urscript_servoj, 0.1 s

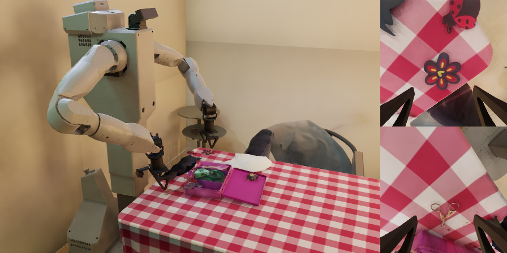R joints -41 -73 90 123 103 48 24, 310 -260 51, 11 11 -99, -66 75 1, 81. L joints 37 66 -76 -113 -34 3 68, 384 263 54, -1 0 -100, -65 76 1, 86. Camera 937 -1669 893, -31 89 -34, 95 33 0
servoj([-0.7169, -1.2803, 1.5643, 2.1433, 1.7915, 0.8338, 0.4243]) # right
rq_move(26) # right
servoj([0.6412, 1.1469, -1.3213, -1.9802, -0.5887, 0.0521, 1.1830]) # left
rq_move(12) # left

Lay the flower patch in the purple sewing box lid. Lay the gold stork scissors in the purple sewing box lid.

servoj([-0.7181, -1.2801, 1.5649, 2.1462, 1.8047, 0.8223, 0.4180]) # right
rq_move(19) # right
servoj([0.6393, 1.1450, -1.3228, -1.9809, -0.5891, 0.0587, 1.1858]) # left
rq_move(10) # left
